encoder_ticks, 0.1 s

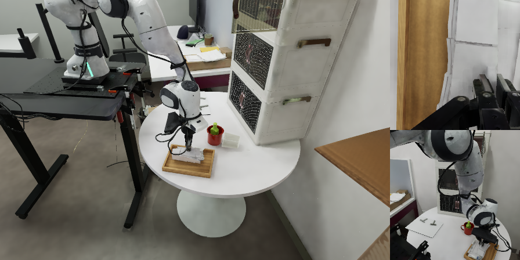R joints -29 68 -1 -93 2 160 -33, 527 -295 78, -1 1 -100, -2 100 1, 9. Camera 607 -1105 830, -5 78 -62, 100 7 1
1721,2827,2035,989,2075,3870,1677,9

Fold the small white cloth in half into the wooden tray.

1749,2826,2033,962,2083,3903,1712,0
